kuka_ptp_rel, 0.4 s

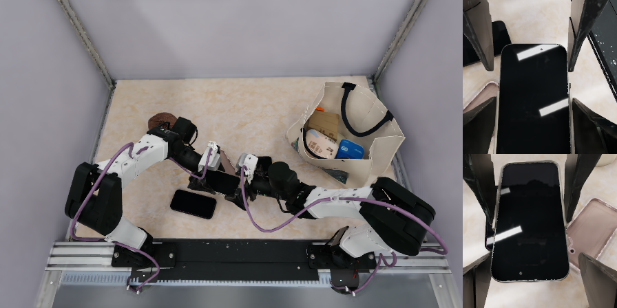R joints 53 80 25 40 -17 -3, 195 24 121, 33 91 -27, 93 -35 -5, 85. L joints -25 89 59 -50 60 78, 206 71 132, -30 -82 -48, -94 33 2, 75. Camera -163 -5 955, 49 4 -87, 1 -100 -4

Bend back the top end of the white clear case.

R: PTP_REL {A1 1.40, A2 -0.15, A3 -0.39, A4 0.52, A5 2.08, A6 -2.70}
R: GRIP(73.1)
L: PTP_REL {A1 0.00, A2 0.00, A3 -0.04, A4 0.12, A5 -0.02, A6 0.01}
L: GRIP(59.8)
